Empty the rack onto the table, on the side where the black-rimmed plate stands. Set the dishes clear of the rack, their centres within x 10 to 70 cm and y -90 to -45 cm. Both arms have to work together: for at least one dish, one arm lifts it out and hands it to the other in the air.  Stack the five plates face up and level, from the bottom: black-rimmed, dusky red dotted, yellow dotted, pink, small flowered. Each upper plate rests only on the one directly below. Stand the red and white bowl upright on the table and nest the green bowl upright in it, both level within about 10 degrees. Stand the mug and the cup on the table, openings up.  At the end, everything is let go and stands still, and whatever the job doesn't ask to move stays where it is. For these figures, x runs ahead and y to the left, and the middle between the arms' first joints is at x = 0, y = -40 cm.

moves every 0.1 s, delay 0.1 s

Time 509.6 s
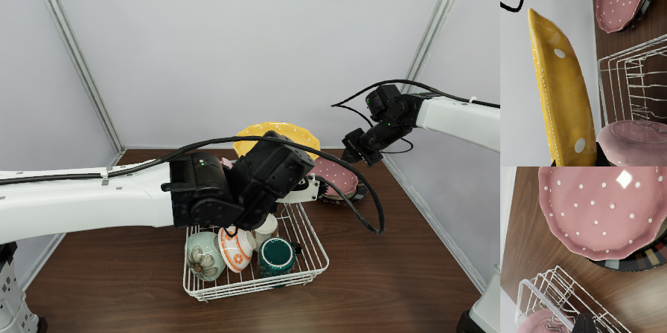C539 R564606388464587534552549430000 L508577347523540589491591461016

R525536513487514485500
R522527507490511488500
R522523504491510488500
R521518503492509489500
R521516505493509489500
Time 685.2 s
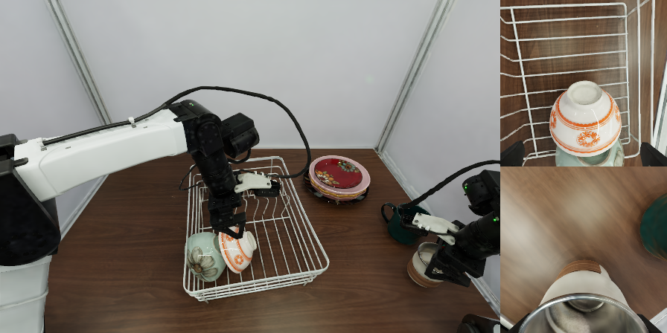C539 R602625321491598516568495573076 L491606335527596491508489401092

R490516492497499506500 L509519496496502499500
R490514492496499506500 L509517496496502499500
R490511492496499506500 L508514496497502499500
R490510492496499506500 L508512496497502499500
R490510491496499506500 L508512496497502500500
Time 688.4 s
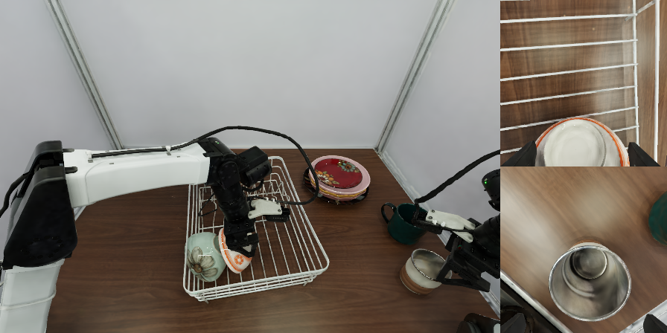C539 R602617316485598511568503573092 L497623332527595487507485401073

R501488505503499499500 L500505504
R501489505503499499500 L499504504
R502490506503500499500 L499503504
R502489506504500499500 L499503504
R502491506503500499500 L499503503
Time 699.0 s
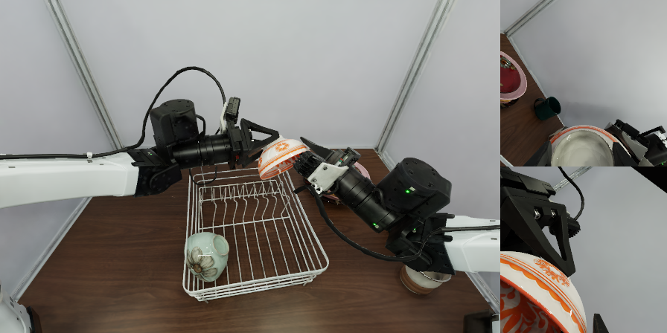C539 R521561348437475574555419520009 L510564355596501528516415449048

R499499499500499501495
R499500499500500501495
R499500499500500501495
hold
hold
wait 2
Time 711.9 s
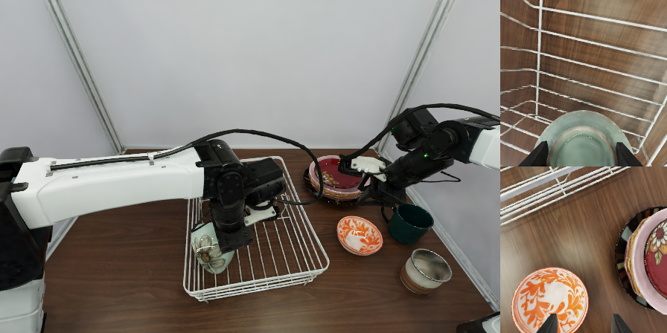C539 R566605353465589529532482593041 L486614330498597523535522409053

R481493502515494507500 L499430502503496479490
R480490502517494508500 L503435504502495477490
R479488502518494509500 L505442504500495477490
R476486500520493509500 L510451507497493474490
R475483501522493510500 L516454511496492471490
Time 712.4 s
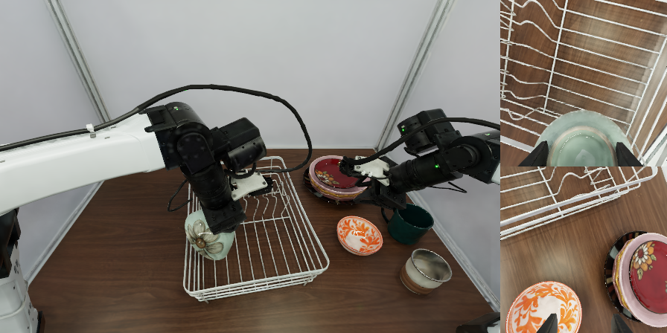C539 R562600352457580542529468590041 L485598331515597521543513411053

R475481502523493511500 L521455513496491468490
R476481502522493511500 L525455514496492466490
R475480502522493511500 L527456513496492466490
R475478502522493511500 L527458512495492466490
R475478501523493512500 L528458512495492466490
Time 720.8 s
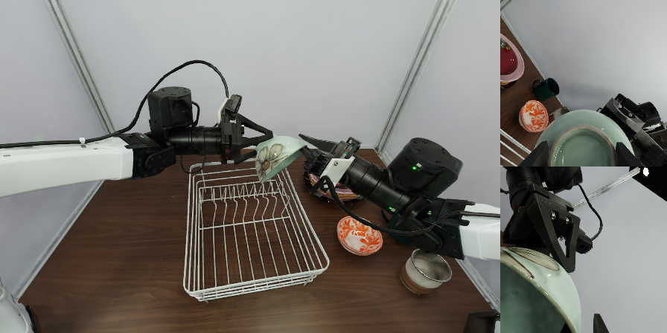C539 R520560348423481561542413527009 L507564355599508513514414451053

R501499500500500500495
R502498499
R502498499
R502498499
R502498499
R501498499
R501498499
R501499499
R501499499
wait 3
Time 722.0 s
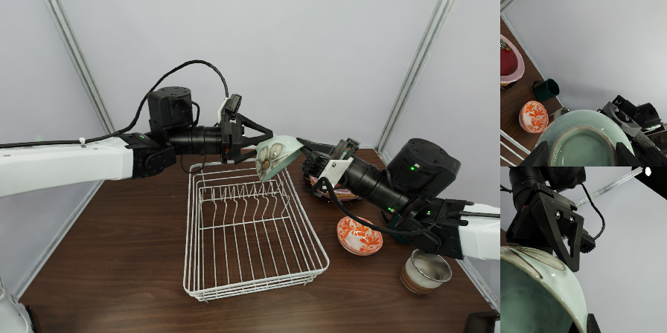C539 R520560348423482561542413527004 L507564355599508513514414451053

R501496499501500502497 L500501500500500501532
R502492499 L500501500500500501532
R502489498502500503497 L498501500500500500529
R503482497504500505497 L496501500
R503479497505500507497 L494501499
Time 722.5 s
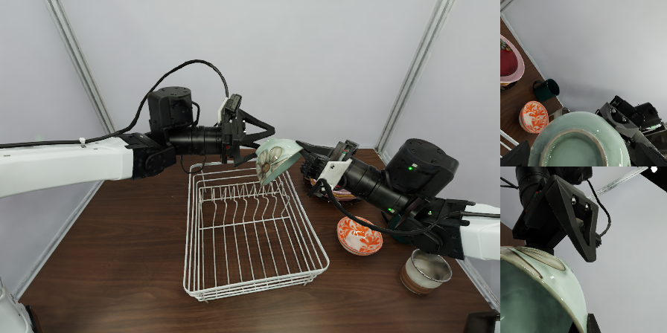C539 R520562348423485562539413529004 L507564355599508513514414450084

R503478497506500507497 L493501498
R503479498505500507497 L491501496
R503479498505500507497 L490501494
R506482499501501507497 L488499493
R508485499498503507497 L487496491
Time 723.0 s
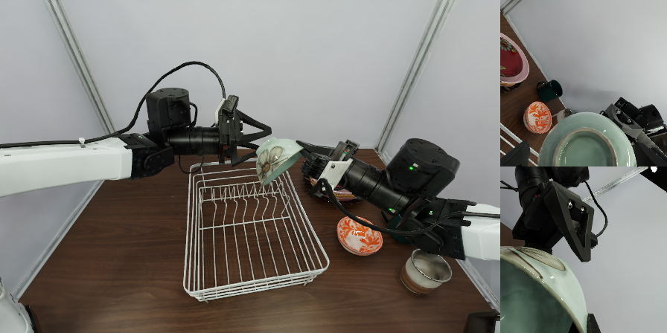C539 R520562348423485562540413529004 L505566357598509515515414451084

R512489500492505506497 L486494490
R514495503488507505497 L486495489
R517503506482508504497 L485496489
R517509508479509503497 L485498489
R519513509477509503497 L484498489
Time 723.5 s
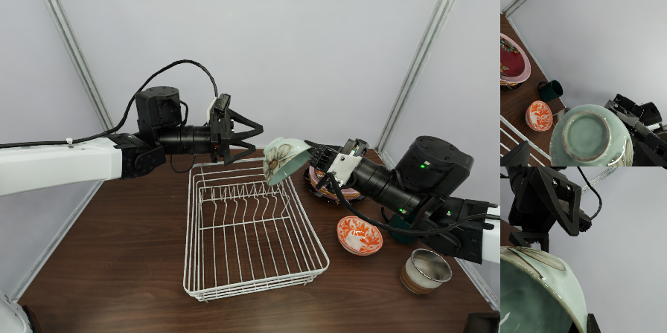C539 R524562348427492567544418537004 L501564356598508516515414451084

R521514510476510503497 L484498489
R522515510475511502497 L483498489499502501500
R524516512475511502497 L483498489
R526517513475512502497 L482499489500501502500
R527519512475512501497 L482501490
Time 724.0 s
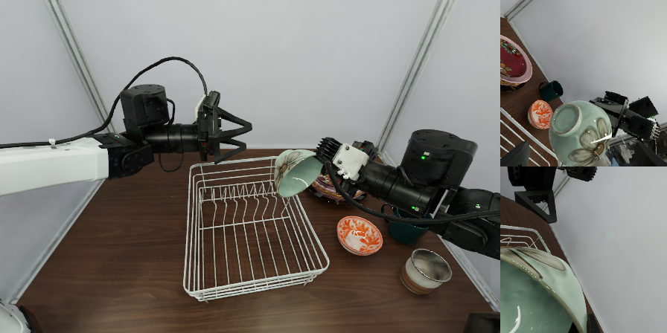C539 R531570350434514574548432555004 L496562356598507517515415450084

R527520509475512501497 L482503491499500504500
R526520507475511501497 L484504492499499504500
R526520505475511501497 L485505492499498505500
R526520504475511501497 L486505493499497505500
R525520503475511501497 L487505495499496506500
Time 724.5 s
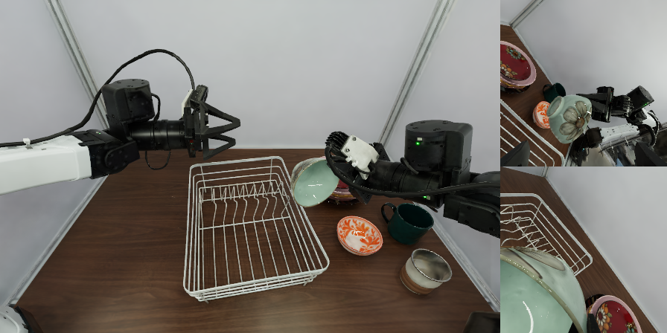C539 R542579353447539575556449566004 L490560355598508519517417447084

R523522501475510502497 L487506498499494506500
R521525500474509502497 L487507499499493506500
R520528499473509502497 L486506500500493506500
R520528498472509502497 L486505500500493506500
R519526496472509502497 L486506500500493507500
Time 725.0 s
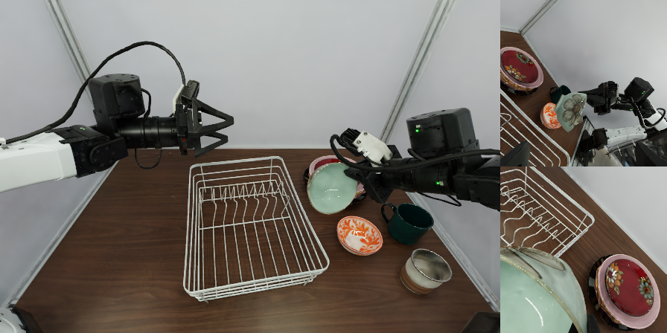C539 R553585353459559569567468567004 L486558355596511524523420445084

R519524495472509503497 L487506500500493507500
R518524493472509503497 L486505500500493506500
R518525492472509504497 L486503500500493506500
R517525490471509504497 L486501500501493506500
R517524489471509504497 L486501500501493506500
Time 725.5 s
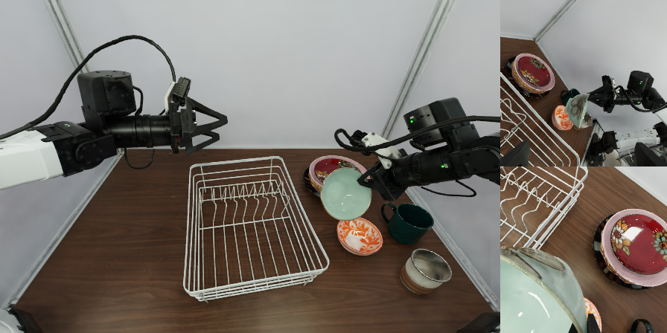C539 R563592353468577555577488562004 L483558356594515532531423444084

R517523488471509505497 L486500500501493505500
R516522487471510505497 L486498501501493505500
R516522485471510506497 L486497500502493505500
R515522484470510506497 L486497500502493505500
R515521483470510506497 L486495500502493505500
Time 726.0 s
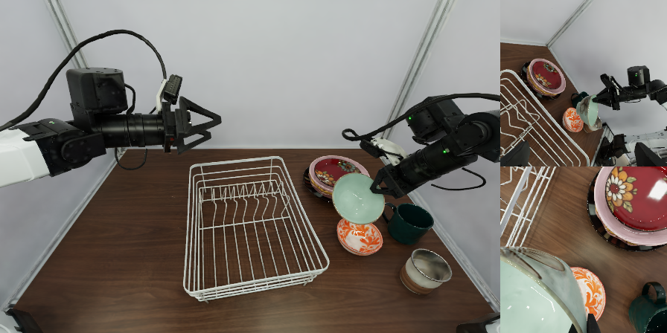C539 R572598352474590536586505550004 L479558356590518538539427444084

R516521482469510506497 L486494500502493505500
R515521481469510507497 L485494500502492505500
R515521479468509507497 L485493500503492504500
R516522477467509507497 L485492500503493504500
R509524478473506507497 L487493500502494504500
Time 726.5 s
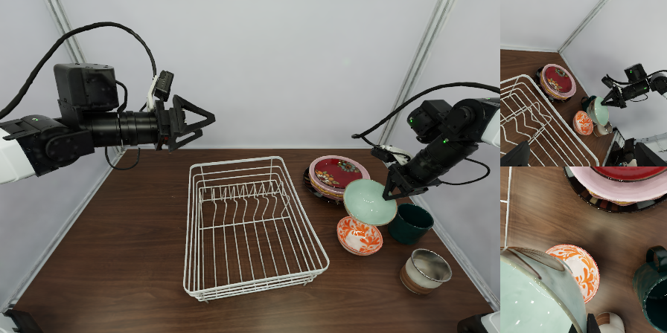C539 R581604350476596514593518532004 L475556357586521546546431444084

R502524479479503507497 L490496500501495503500
R495522480484501507497 L492497499500496503500
R493523481486500507497 L493497498500497502500
R493526480485500507497 L494496498500497502500
R494527480485500506497 L494495498
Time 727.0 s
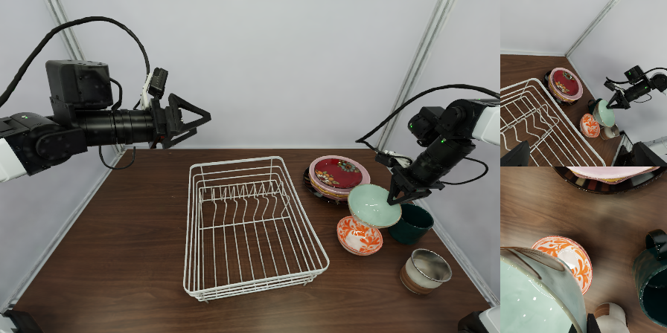C539 R585608350476597505594522525004 L473556358584523550551434445084

R494526481486500506497 L494494498
R495525482487500506497 L495493497
R495525482487500506497 L495493497501498500500
R495523482487500506497 L495493497
R494520482487500506497 L495494497
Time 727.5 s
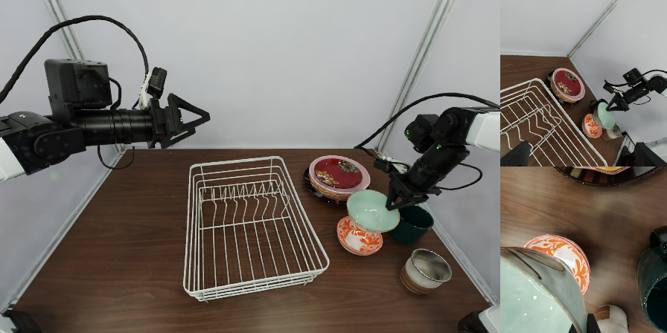C539 R585612350476597503594523524004 L472556358583524551552435445084

R493517481488500507497 L496495497
R493515481488499507497 L497497497
R493515480488499506497 L498499498
R493515480488499506497
R494513482489499506497
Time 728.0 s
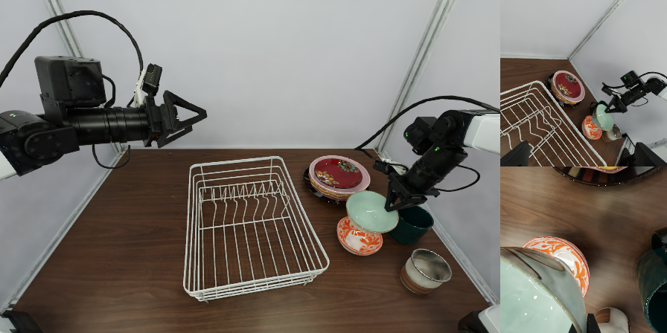C539 R585614349475597501594524523004 L471554357582523552553435445084

R495508486491499504497
R497502490495499503497
R498499494
R499498496
R500499498
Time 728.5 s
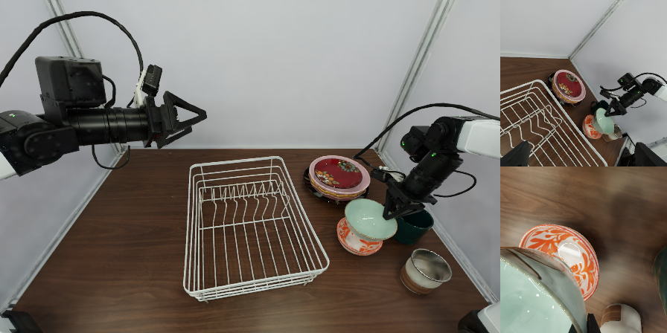C539 R584617346470595493593530521004 L471555357582523552553435446084

hold
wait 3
R500505500
R498511500500501500497
R498517500
R497520504500502500497
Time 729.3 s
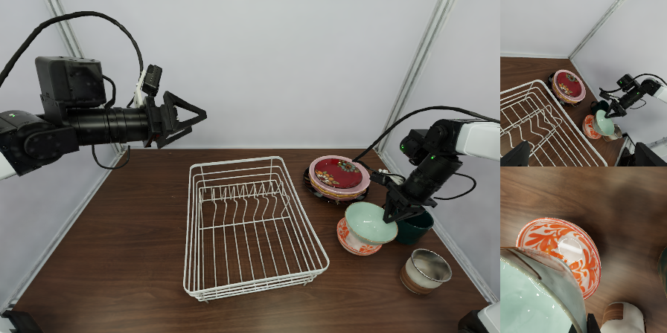C539 R584618344470595490593531521004 L471555357582523552553435446084

R497521507
R497521509
R497520508
R497518508
R497516508
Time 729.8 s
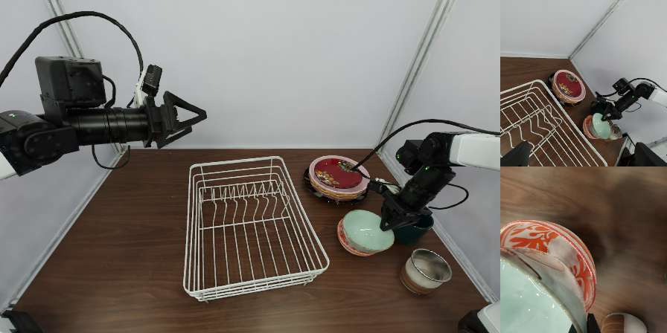C539 R584625343470595490593531520004 L471555357582523552553435446084

R498515507
R498515505
R499515505
R498514504
R499511504
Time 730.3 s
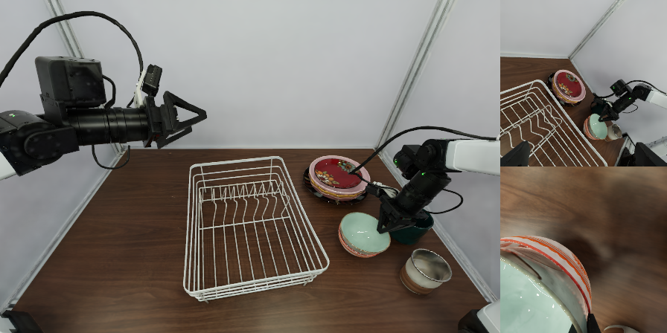C539 R583629344470595491593531520004 L471555357582523552553435446084

R498509503
R499507502
R499507501
R499507501
R499507501
R499507501
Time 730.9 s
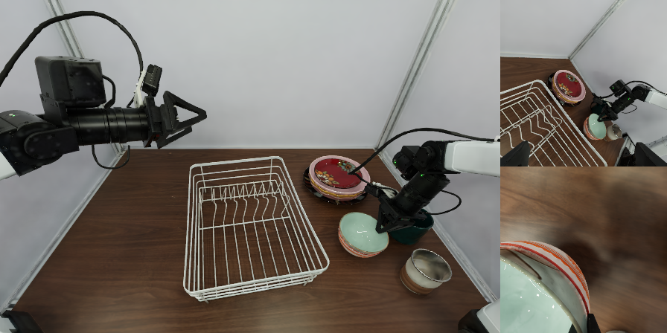C539 R583630345469595493593532520004 L471555357582523552553435446084

R500507501
R500507501
R500506501
R500498500
R500490500
R500490500
R500491500
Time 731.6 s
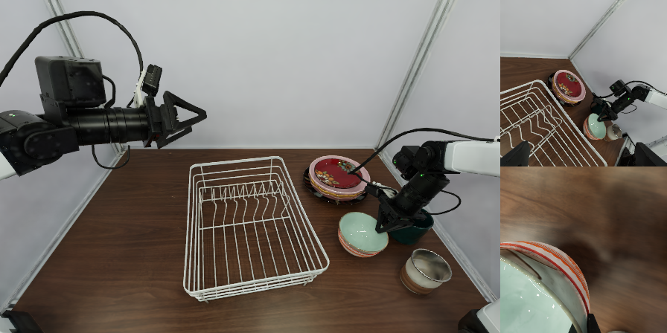C539 R583630345469595493593532519004 L471555357582523552553435446084

R500494501
R500497502
R500499503
R500499503
R500499503
R500498502
R500498502
R500498502
R500498502
R500498502
R500498502
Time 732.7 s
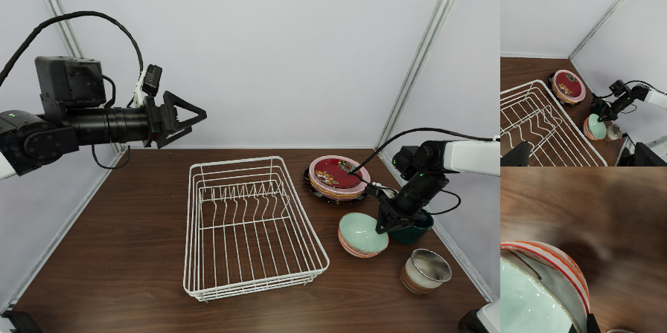C539 R583630344469595491593532518004 L471555357582523552553435446084

R500498502
R500498502
R501499501
R501499501
R501499501
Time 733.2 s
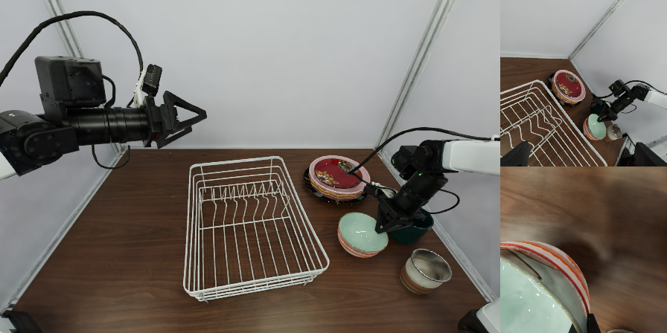C539 R583630345470595491593532519004 L471554357582523552553435445084

R501499501
R501499501
R501499501
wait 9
R501499501501500500517
R501499501501500500517
R501499501501500500515
hold
hold
hold
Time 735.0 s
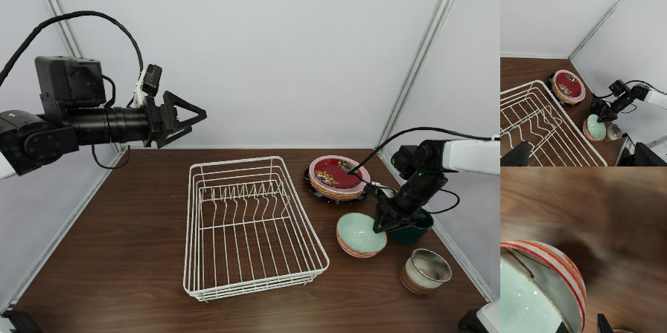C539 R583629345470595491593532519019 L471554357582523552553435445084

R502492501
R505485501
R508473502
R511466501
R512462497505499500500
R510462491509499499500
R506465485514498499500
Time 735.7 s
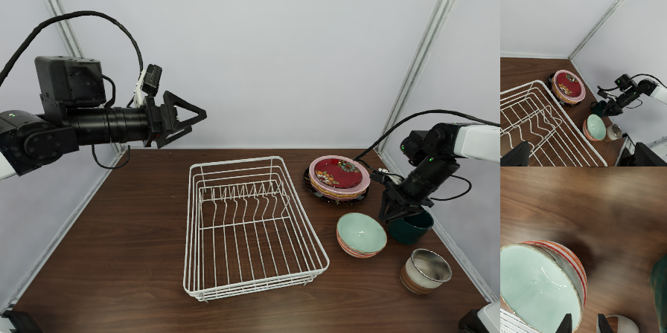C539 R585619348469595497593531520019 L471554357582523552553435445084

R504467485518498499500
R503474484519498499500
R503482483519499499500
R503495489512499499500
R503503497506499499500
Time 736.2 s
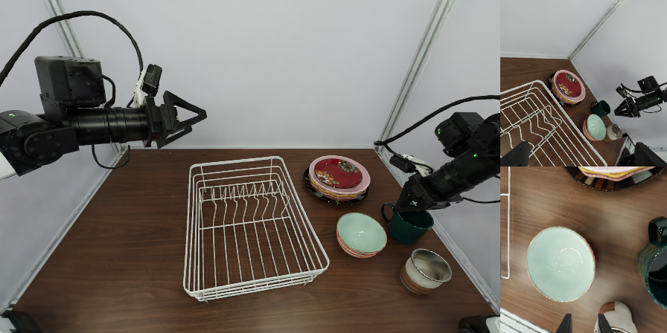C539 R586603342470593521593524528019 L471554357582523552553435445084

R503510503
R503515504
R503515503
R502515503
R502513502
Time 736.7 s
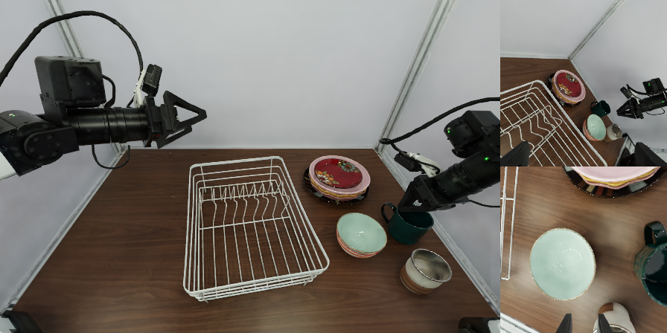C539 R586602342470592525593523529019 L471554357582523552553435445084

R501509501
R501503501
hold
hold
hold
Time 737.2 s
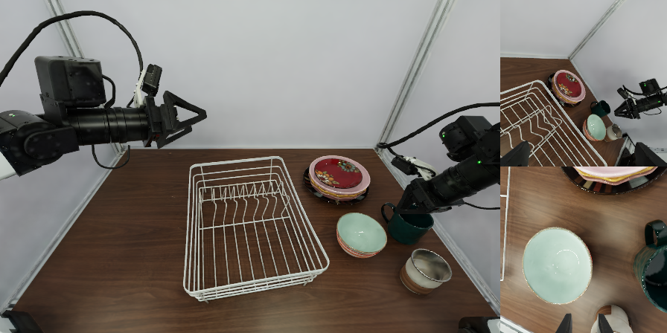C539 R586605342470593524593522529019 L471554357582523552553435445084

hold
hold
hold
hold
hold
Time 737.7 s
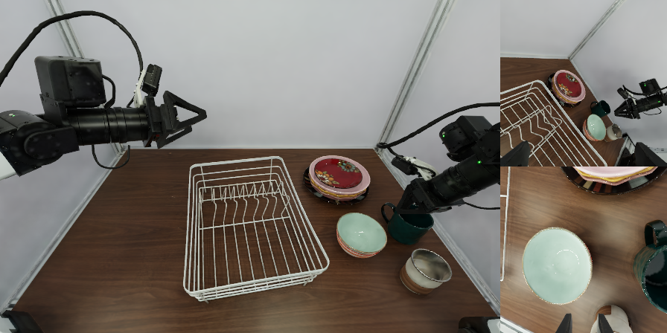C539 R586605342470593524593522529019 L471554357582523552553435445084

hold
hold
hold
hold
hold
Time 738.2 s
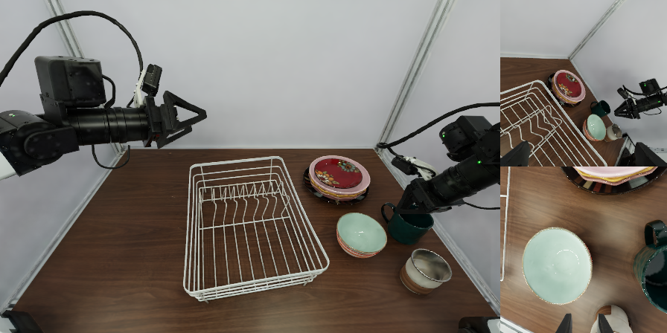C539 R586605342470593524593522529019 L471554357582523552553435445084

done
